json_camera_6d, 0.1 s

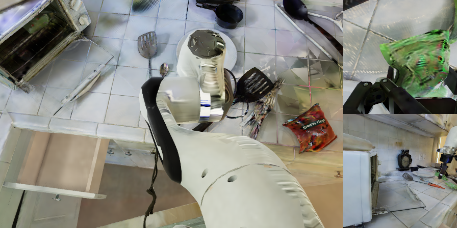R 42 -65 781, -5 19 98, -95 30 -11, 71. Camera 755, 0 -34 -94
{"arm": {"position": [0.042, -0.065, 0.781], "rotation": [0.311, 0.937, -0.161, -0.949, 0.296, -0.108], "gripper": 0.071}}

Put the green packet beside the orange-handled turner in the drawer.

{"arm": {"position": [0.007, -0.055, 0.737], "rotation": [0.249, 0.954, -0.166, -0.968, 0.238, -0.084], "gripper": 0.031}}
